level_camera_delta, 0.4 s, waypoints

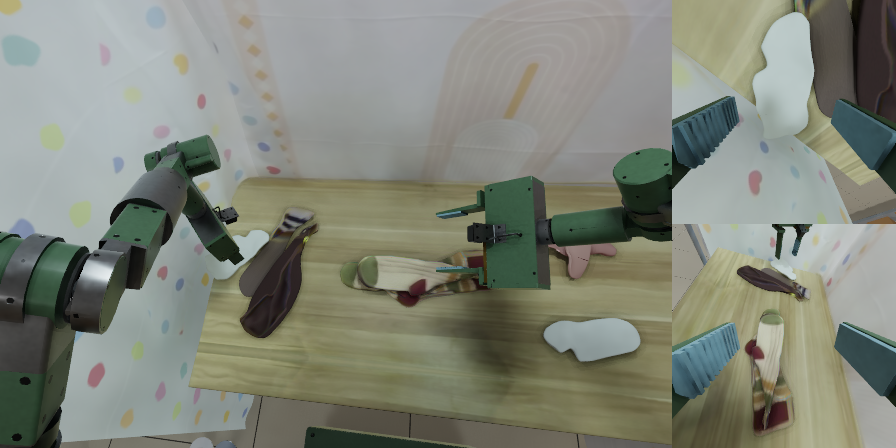R 111 625 263, -74 63 21, 8 -23 97, 86. L -321 749 337, 0 100 0, 58 0 -81, 86. Camera 817, -10 89 44, 99 12 0

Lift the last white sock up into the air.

R454447483477520526500 L500500500500500500499
